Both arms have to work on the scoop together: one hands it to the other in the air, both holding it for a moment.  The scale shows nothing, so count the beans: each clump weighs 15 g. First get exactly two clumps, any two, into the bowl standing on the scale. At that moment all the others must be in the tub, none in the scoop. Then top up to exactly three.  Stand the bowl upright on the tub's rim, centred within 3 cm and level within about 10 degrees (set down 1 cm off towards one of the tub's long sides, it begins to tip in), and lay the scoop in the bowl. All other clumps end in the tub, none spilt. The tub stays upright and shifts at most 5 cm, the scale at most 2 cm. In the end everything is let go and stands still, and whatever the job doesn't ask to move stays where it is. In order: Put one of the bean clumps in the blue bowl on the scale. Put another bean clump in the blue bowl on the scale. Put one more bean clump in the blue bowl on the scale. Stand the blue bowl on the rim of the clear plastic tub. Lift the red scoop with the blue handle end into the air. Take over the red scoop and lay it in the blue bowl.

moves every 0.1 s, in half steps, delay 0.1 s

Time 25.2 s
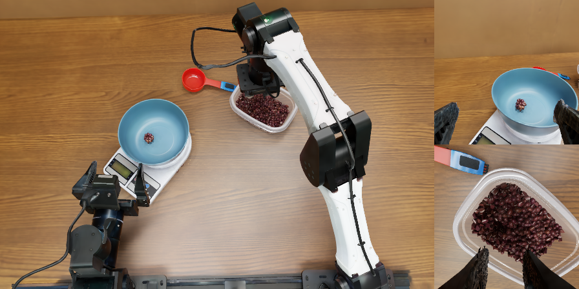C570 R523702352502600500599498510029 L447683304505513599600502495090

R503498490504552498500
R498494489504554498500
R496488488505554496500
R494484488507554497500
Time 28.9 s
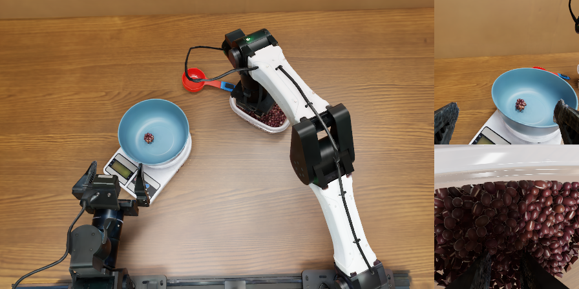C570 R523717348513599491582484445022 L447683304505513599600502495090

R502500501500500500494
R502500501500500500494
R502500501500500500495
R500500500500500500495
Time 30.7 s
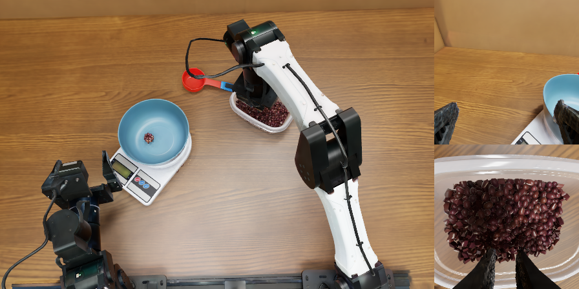C570 R523705348510599497587490452016 L425683310478517596597500523090

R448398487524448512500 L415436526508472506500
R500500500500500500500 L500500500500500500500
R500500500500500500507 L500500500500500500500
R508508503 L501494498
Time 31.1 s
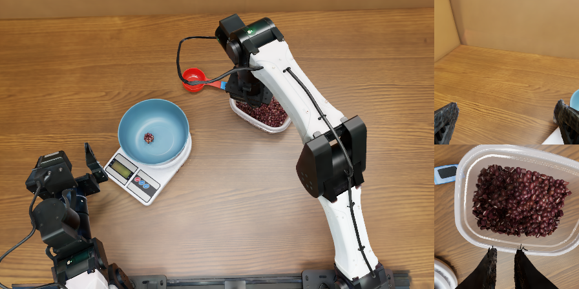C570 R519701346508600501592493462013 L420683310471519594596500529090

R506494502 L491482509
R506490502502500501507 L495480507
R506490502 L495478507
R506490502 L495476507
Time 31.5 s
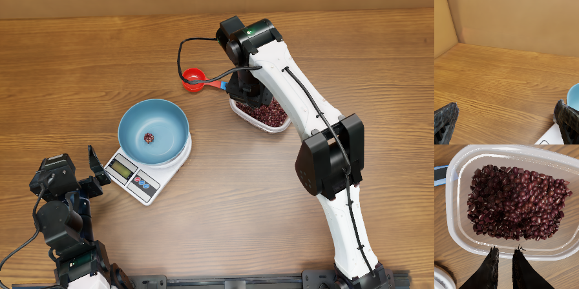C570 R519702346509600501592492462009 L420684311471520594596500529090

R506490502502500501507 L495476507
R506490502 L495478507
R504490501 L497478505
R503490502502500501507 L497478505
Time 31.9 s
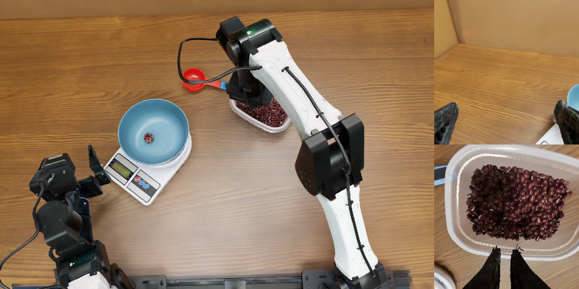C570 R519702346509600500592492462007 L420684311471520594596500529090

R503490502 L495482504
R502490501 L497488500
R500490500502500501507 L497496500
R500490500
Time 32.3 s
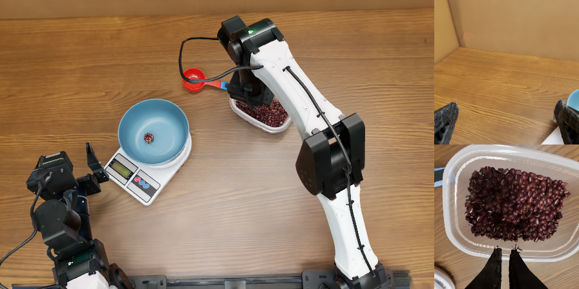C570 R520702347509600500592492462004 L419681311471518594596500529090

R499490502
R497490500502500501507
R498490503
R498490503
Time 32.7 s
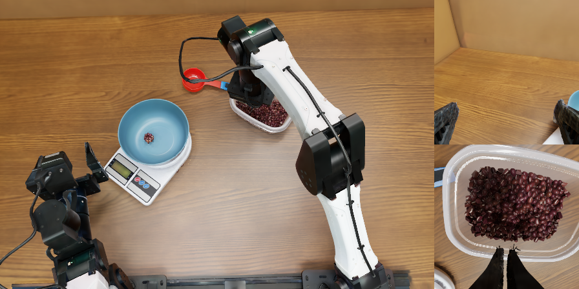C570 R520702347509600500592492462000 L419681311471518594595500530090

R498490503503500502507
R498490503
R499492502
hold
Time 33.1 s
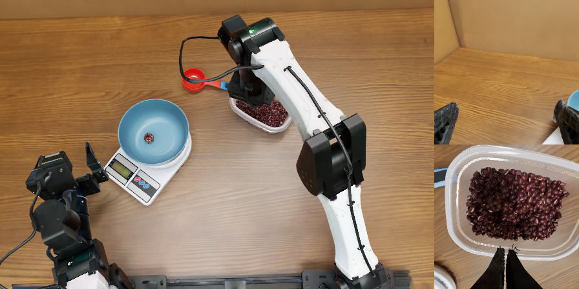C570 R520701347508600501592493462000 L419681311471518594596500529090

hold
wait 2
R508508503497502500528
R515514506494502501528
R522518511492504504514
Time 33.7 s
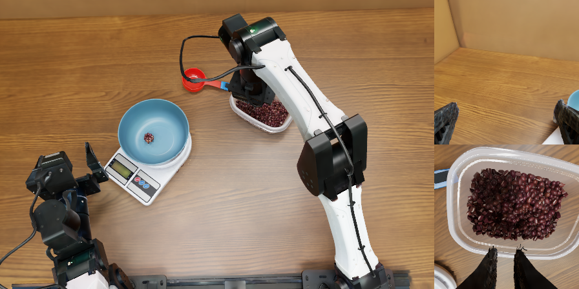C570 R520700347508600502592493461020 L419681311471518594596500529090

R521524512491504506500
R510546507490502503500
R500566500487500501500
R493570493487498498500
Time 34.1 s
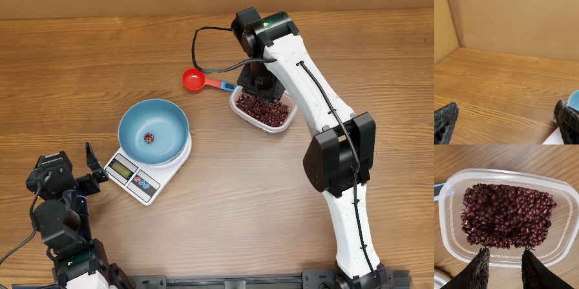C570 R524700350506600502591496459027 L419681311471518594596500529090

R495580487485498497500
R496586485483498496500
R497576483483498496500
R496574485485498497500
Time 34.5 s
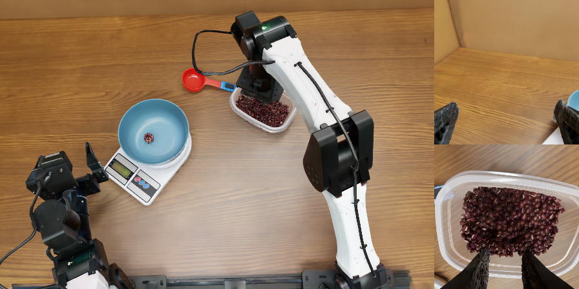C570 R524704351506600502591495459027 L419681311471518594596500529090

R496574485487498498500
R497570483485498497500
R498564482485500497500
R496564485487500498500
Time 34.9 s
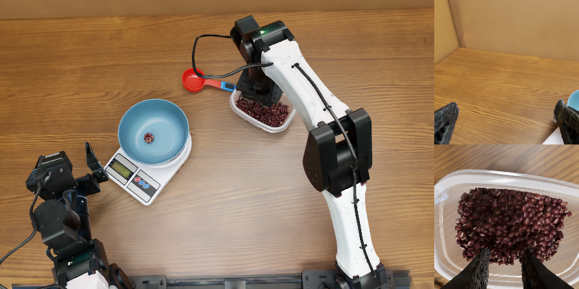C570 R524707351506600501591495459027 L419681311471518594596500529090

R496564485487500498500
R497564483485500497500
R497564483485500497500
R497568483485500497500
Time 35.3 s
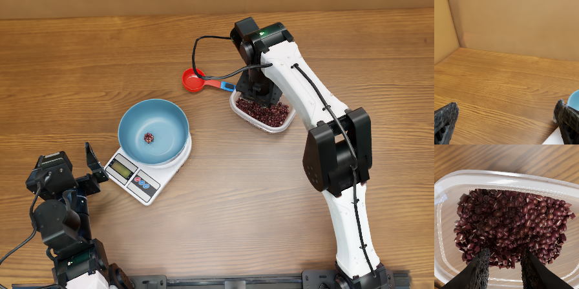C570 R524708351506600502591496459027 L419681311471518594596500529090

R497572483485500497500
R498568482485500497500
R497564480485500497500
R498558482485500497500
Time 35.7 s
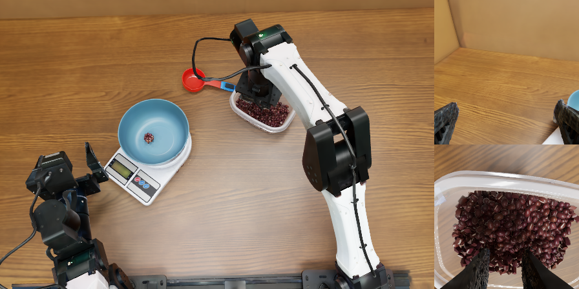C570 R524710351506600502591496459027 L419681311471518594596500529090

R497556483487500498500
R497556483487500498500
R498556482485500497500
R497548483488500496500
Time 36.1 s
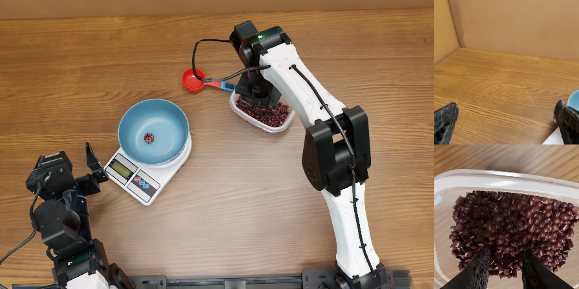C570 R524714350506600499591494459027 L419681311471518594596500529090

R496528488492500497500
R498508496
R501506498
R501506498
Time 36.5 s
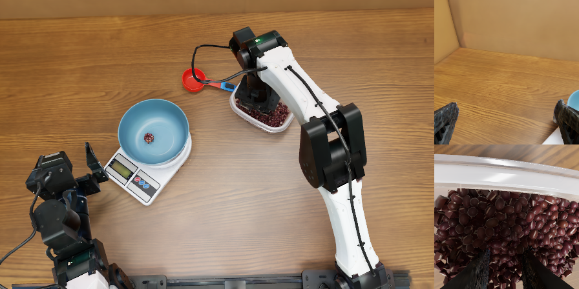C570 R524717349507600496591492460027 L419681311471518594596500529090

R501504498
R501504498
R501504498
hold
R500502500500500500495
R500502500500500500495
R500502500500500500494
R503502500501500498494
R504502501501500498494
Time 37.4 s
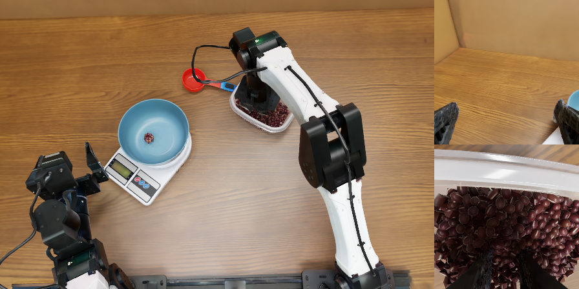C570 R524717349506600495591493460020 L419681311471518594596500529090

R504502501501500498494
R504500501501500498494
R504500501501500498495
R504500501501500498495
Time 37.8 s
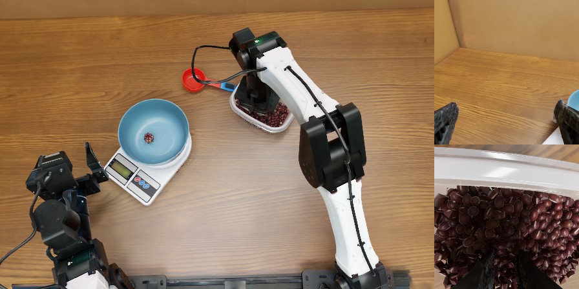C570 R523717349506600495591493460017 L419681311471518594596500529090

R504498501501500498507
R504498501
R504498501
R504498501
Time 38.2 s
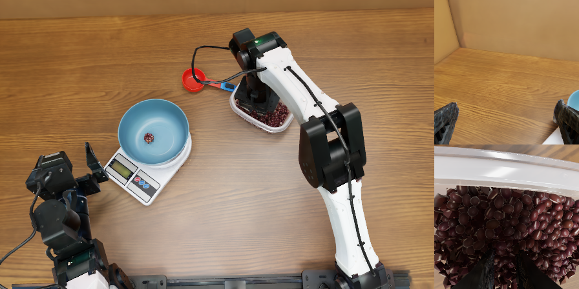C570 R523717349506600495591493460017 L419681311471518594596500529090

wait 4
R499488502
R496476502
R495464507
R494454508
R496418512510494503500
R498380516515488506500
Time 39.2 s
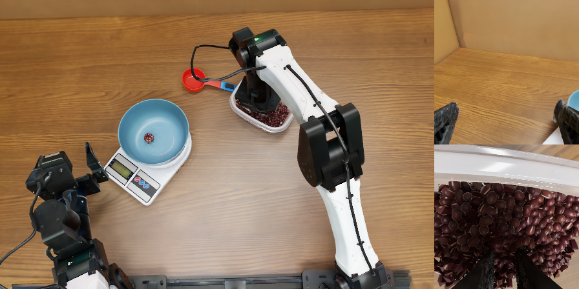C570 R525716348508599492591489460017 L419681311471518594596500529090

R488364516521474512500
R480360518527462517500
R454372502529454518500
R431376490529450518500
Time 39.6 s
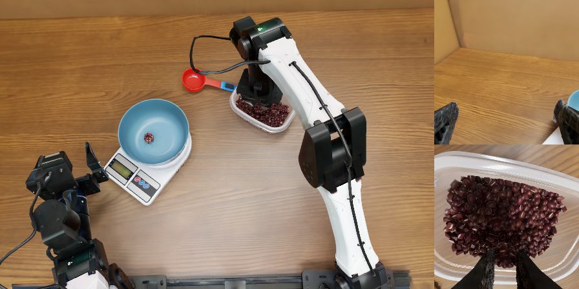C570 R525706348508600495594491468017 L419681311471518594596500529090

R436396487526460516500
R426414480524460515500
R423426477523460516500
R437432478518466513500
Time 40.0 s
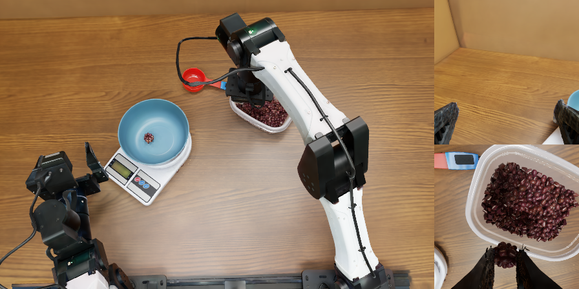C570 R514698346503600505599497488017 L419681311471518594596500529090

R429430472520462514500
R420430471523458516500
R437430475520466517500
R430428470518464515500
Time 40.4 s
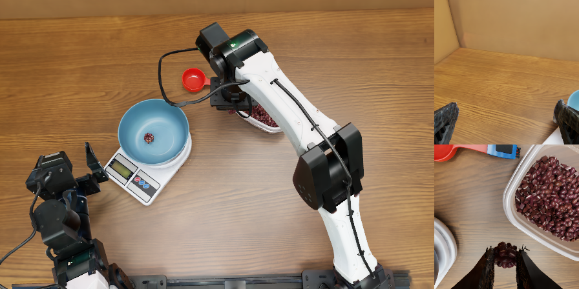C570 R504697341499599510600500505017 L419681311471518594596500529090

R425430471520462517500
R432434474518466515500
R424434466518464515500
R419432465520462517500
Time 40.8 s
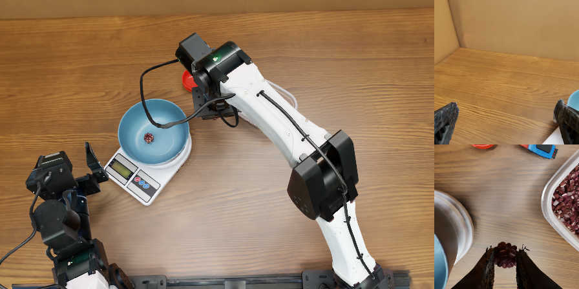C570 R496697338496599514598502518017 L419681311471518594596500529090

R424430468517464517500
R421430463517464517500
R415430467519462518500
R415430472521464519500
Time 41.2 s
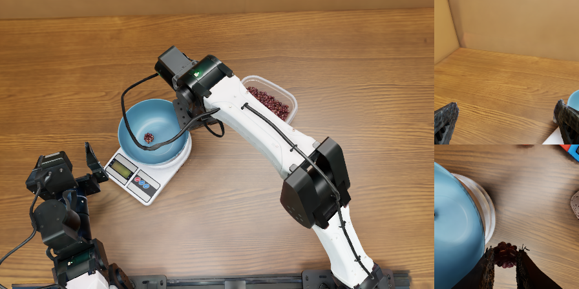C570 R484696333490598517594503534017 L419681311471518594596500529090

R410432468521460519500
R403434468519458521500
R416436470516462519500
R412448472516460519500
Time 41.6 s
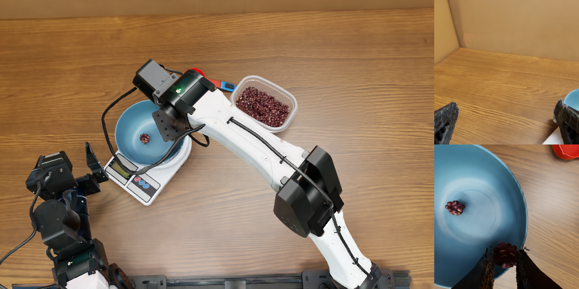C570 R474694329484596521588504548017 L419681311471518594596500529090

R409464470517456517500
R425470474512464514500
R438494473504470505500
R445510481500476503500
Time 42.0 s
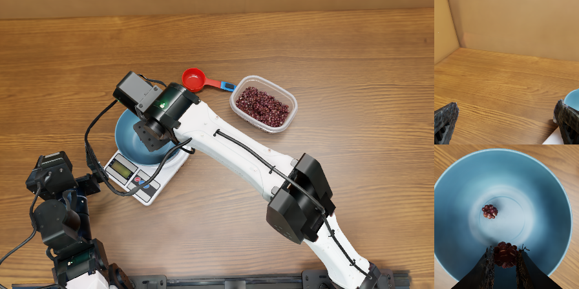C570 R463695325477594524578503563017 L419681311471518594596500529090

R454514482497480500500
R465514480496484499500
R470502486498488503500
R474492492498490506500
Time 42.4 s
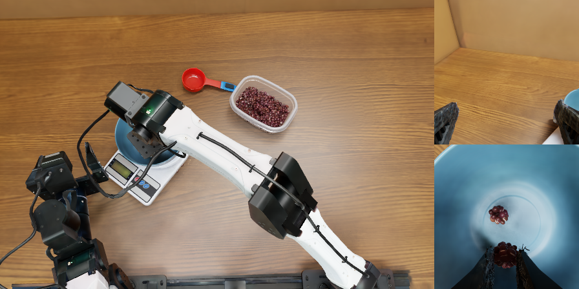C570 R461705324482597519575501566017 L419681311471518594596500529090

R476486493498490506500
R476484493498490506500
R477482491498492506500
R477480491499492509500
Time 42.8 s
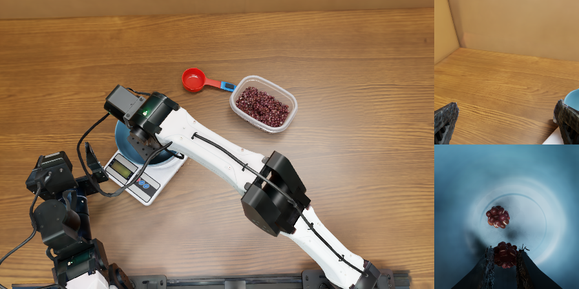C570 R460708324485597518575500566017 L419681311471518594596500529090

R477478491499492509500
R477480491499492509500
R477482491499492509500
R477476491499492509500
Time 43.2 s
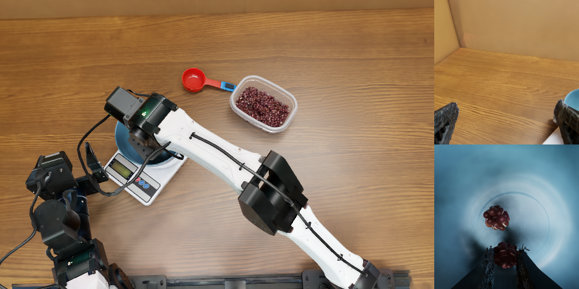C570 R461711324486598516575499566017 L419681311471518594596500529090

R474468492500492510500
R474464492500492510500
R476464493500492510500
R476464493502492511500
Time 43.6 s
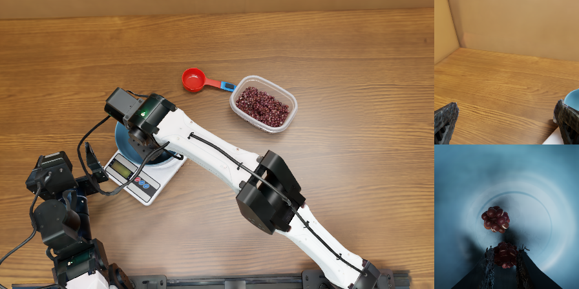C570 R460711324487598516575499566017 L419681311471518594596500529090

R480470491500492510500
R487478491500494507500
R491478496501496506500
R494478501
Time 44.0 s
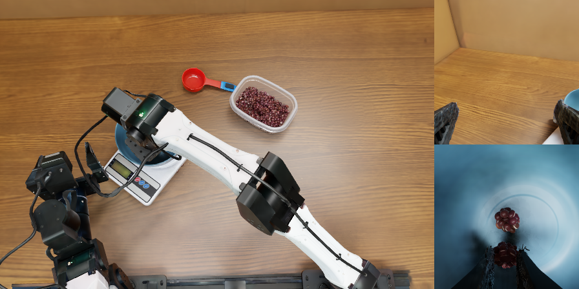C570 R458710323484598515573502569017 L419681311471518594596500529090

R495480504
R499484502
R502488501
R502490501
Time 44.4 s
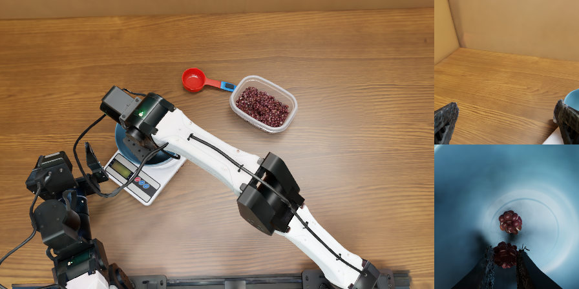C570 R458709323483597515572502569017 L419681311471518594596500529090

R502490501
R502490501
R499490502
R499490502
R499492502
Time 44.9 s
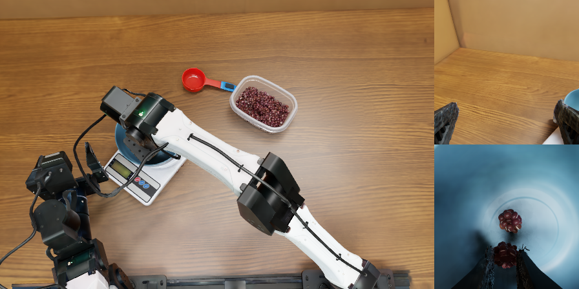C570 R458708323483597515572502569017 L419681311471518594596500529090

R500494500
hold
hold
R501506498
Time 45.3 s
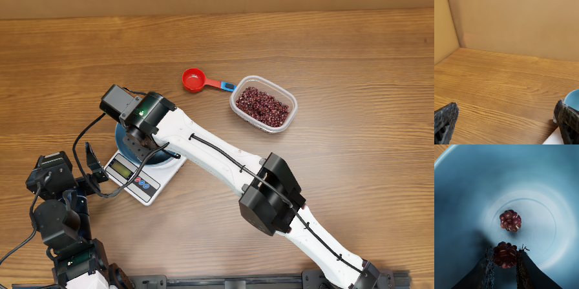C570 R458707323482597516572502569017 L419681311471518594596500529090

R501508498
R501508498
R501506498
R501506498498500499514
R501504498498502499511
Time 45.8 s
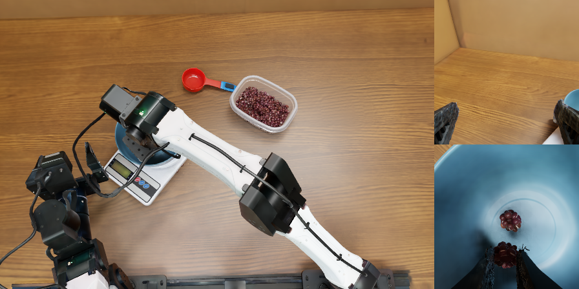C570 R458707323482597516572502569020 L419681311471518594596500529090

R500478500503506507505
R500450500506510512500
R521420512505520513500
R540400523502528511500
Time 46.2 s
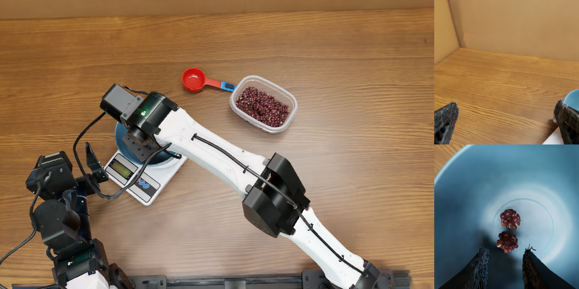C570 R458703323479596518573503568028 L419681311471518594596500529090

R564432538498530503500
R575468553496530499500
R587492564493528495500
R595504560490526490500
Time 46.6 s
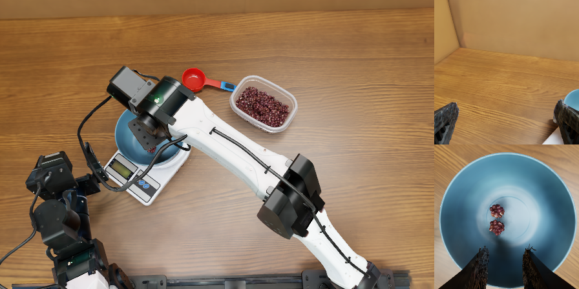C570 R465691326478595520580505559028 L419681311471517594596500529090

R593508551488524489500
R587508550490522490500
R583506552492520494500
R585506553493520495500
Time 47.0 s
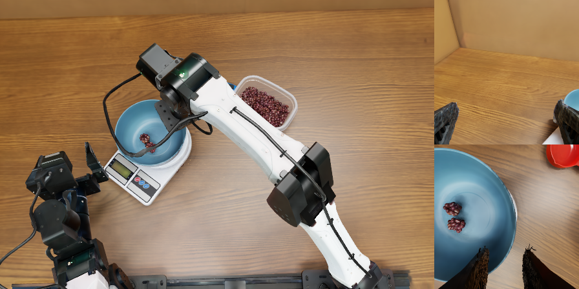C570 R479692334487598517587503549028 L419681311471517594596500529090

R586506551493520495500
R590512546490518493500
R589516544490518493500
R588518545492516494500
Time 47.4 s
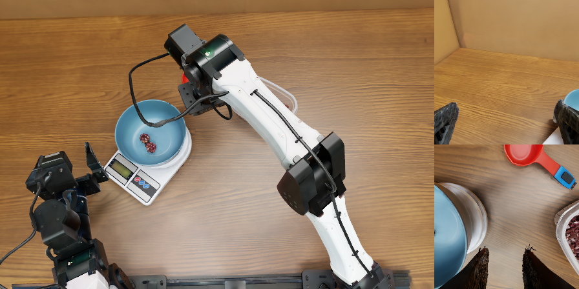C570 R493692343491598515592503538028 L419681311471517594596500529090

R588524545491516496500
R589532544491516496500
R584536537489516495500
R563534525491510496500
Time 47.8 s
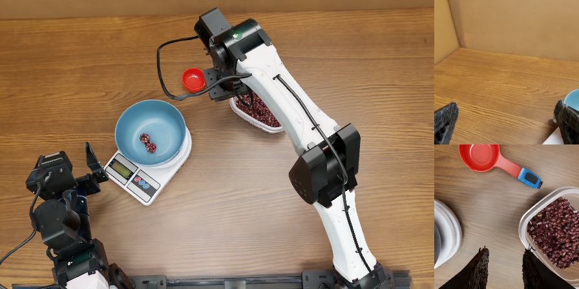C570 R504693350493599515595503530028 L419681311471517594596500529090

R551534521492508494500
R546538518491506496500
R548540519491508496500
R548544519491508496500
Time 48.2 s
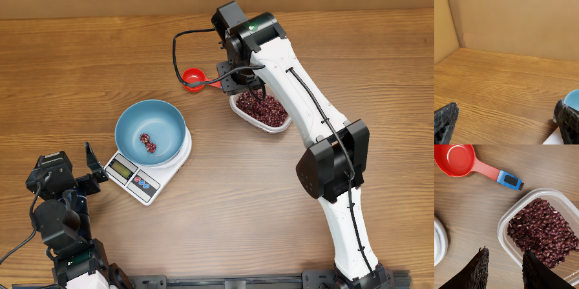C570 R511693353494599515597502526028 L419681311471517594596500529090

R540546516491506496500
R532546513491504496500
R529544511491504496500
R531546512491506496500
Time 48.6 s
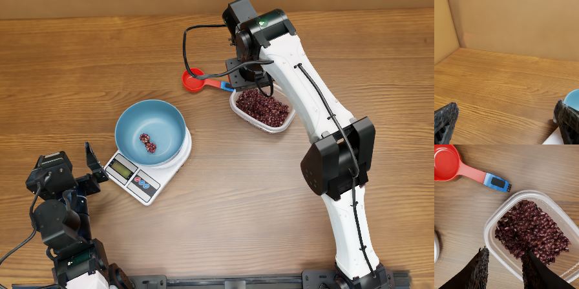C570 R515694355494599514597502523028 L419681311471517594596500529090

R532546513491506496500
R532548513491506496500
R526548511489504495500
R521550508489502495500
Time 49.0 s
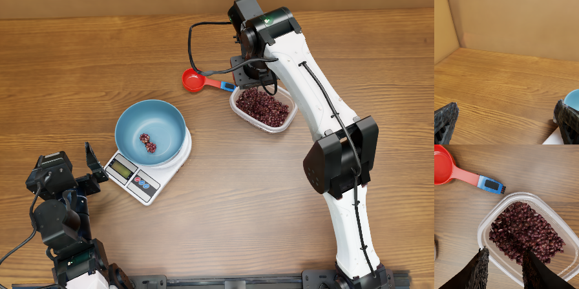C570 R518694357495599515598502521028 L419681311471517594596500529090

R515548506491502496500
R515544506491502496500
R517544504491502496500
R517544504491502496500
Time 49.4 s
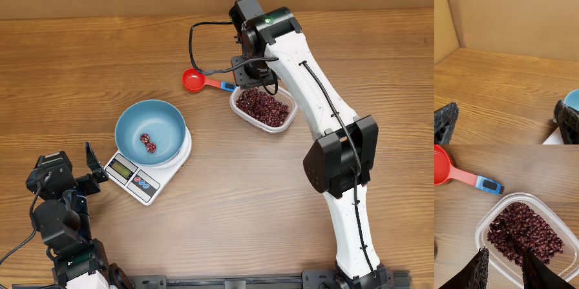C570 R518695357495599514598502521028 L419681311471517594596500529090

R514538505492502497500
R509528501494500498500
R503514500
R500506500
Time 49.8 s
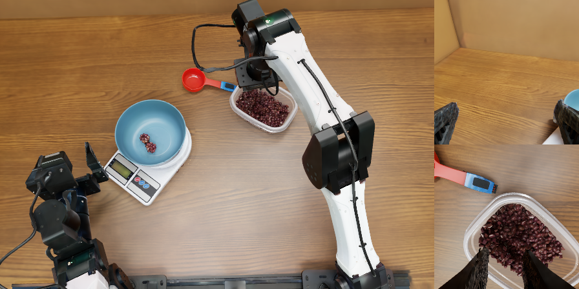C570 R520700357496599511598501520028 L419681311471517594596500529090

hold
hold
hold
hold
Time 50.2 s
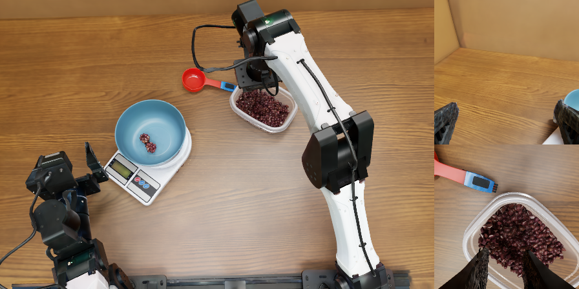C570 R520700357496599510598502520028 L419681311471517594596500529090

hold
R503502495499488494500
R507508490500472490500
R509510487498462486500
R510512483497454483500
R512506484499452480500
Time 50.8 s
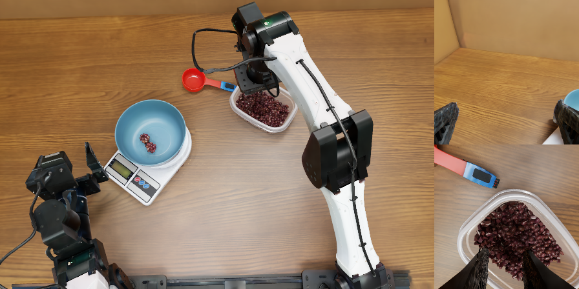C570 R521702356498600508594499534028 L419681311471517594596500529090

R514510480498450479500
R514504480501448478500
R511502481501448478500
R507494483502446480500
